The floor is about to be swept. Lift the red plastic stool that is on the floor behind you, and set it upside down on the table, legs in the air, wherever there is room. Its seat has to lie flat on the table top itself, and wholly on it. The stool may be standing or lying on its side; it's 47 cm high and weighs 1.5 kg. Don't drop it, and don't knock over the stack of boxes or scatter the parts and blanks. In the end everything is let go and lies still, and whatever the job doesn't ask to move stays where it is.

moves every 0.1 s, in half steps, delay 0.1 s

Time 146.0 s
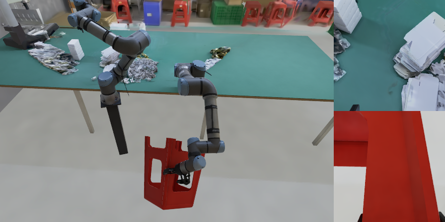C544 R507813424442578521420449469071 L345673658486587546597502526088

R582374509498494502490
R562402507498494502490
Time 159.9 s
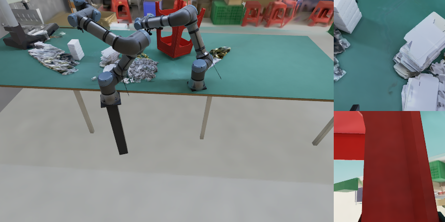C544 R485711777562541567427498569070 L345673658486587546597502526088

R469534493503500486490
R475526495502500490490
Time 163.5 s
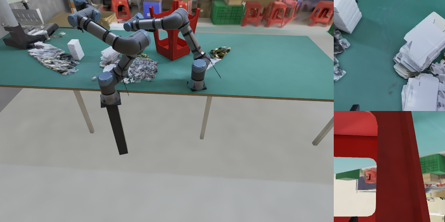C544 R466708761565535568427502569087 L345673658486587546597502526088

R491500494
R495502497
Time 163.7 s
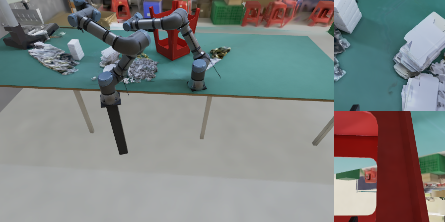C544 R465708760565535568427502569087 L345673658486587546597502526088

R496502499
hold
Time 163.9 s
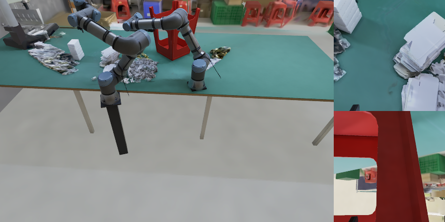C544 R465708760565535568427502569087 L345673658486587546597502526088

hold
hold
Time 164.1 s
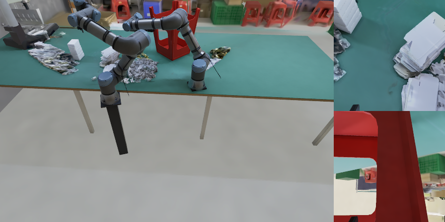C544 R464708760565535568427502569087 L345673658486587546597502526088

hold
hold
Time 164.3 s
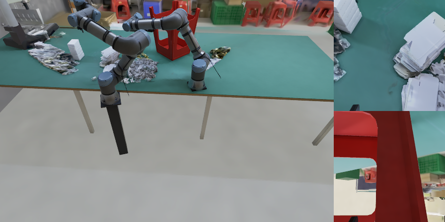C544 R464708760565535568427502569087 L345673658486587546597502526088

hold
hold
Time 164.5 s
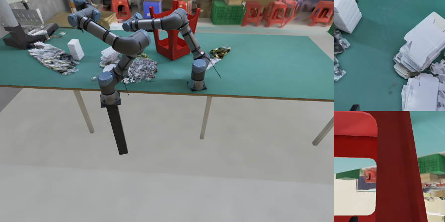C544 R464708760565535568427502569087 L345673658486587546597502526088

hold
hold
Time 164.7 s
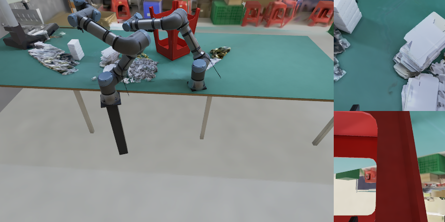C544 R464708760565535568427502569087 L345673658486587546597502526088

hold
hold
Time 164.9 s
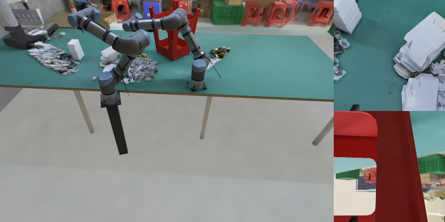C544 R464708760565535568427502569087 L345673658486587546597502526088

hold
hold
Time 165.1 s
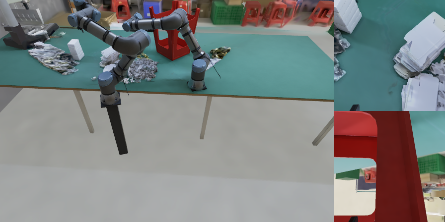C544 R464708760565535568427502569087 L345673658486587546597502526088

done
